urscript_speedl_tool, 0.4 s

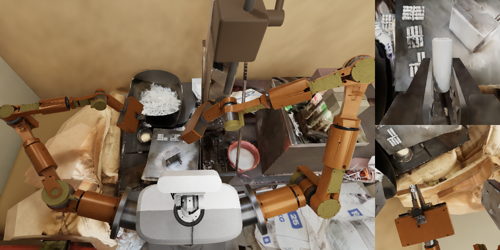R -10 786 432, -52 85 9, -39 -14 -91, 59. L -201 953 558, 57 82 -7, -15 2 -99, 8. Camera 1286, 1 86 51, 100 -1 0

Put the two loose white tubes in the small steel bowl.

speedl(in_tool([0.000, 0.004, 0.000, -0.01, 0.00, 0.00]), a=5) # right
rq_move(73) # right
speedl(in_tool([-0.246, -0.095, 0.055, 0.34, -0.62, -0.04]), a=5) # left
rq_move(250) # left
